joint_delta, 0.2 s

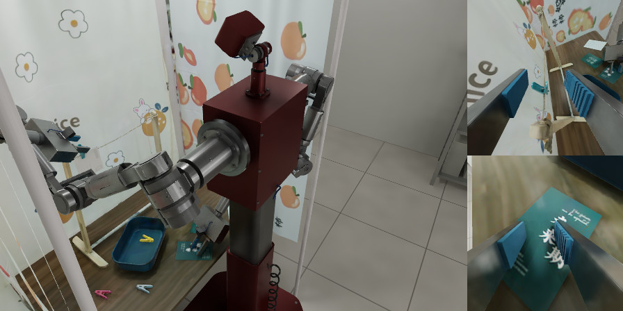R joints 98 -106 34 48 19 -27 149, 214 63 18, 19 63 -75, 96 -28 1, 36. L joints -146 -79 97 -71 -67 99 84, 541 228 493, 17 -79 -59, -90 12 -41, 46. Camera -437 756 1142, 46 -68 -58, -83 -56 0

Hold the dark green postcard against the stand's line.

R505503494503515489493501 L500500500500500500500501
